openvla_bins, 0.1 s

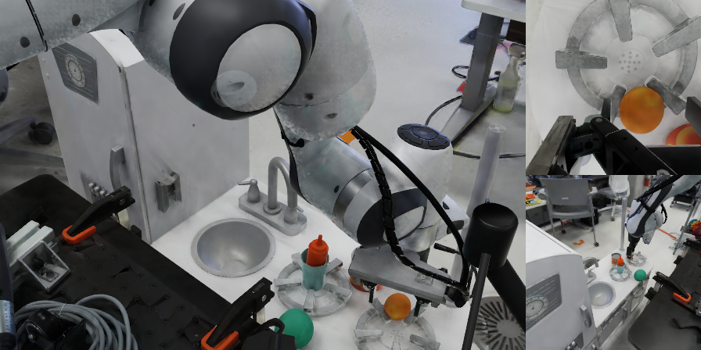R 219 214 982, 3 77 63, -92 -23 32, 71. Camera 809, 0 -80 -60

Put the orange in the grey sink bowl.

128 128 128 128 128 128 205
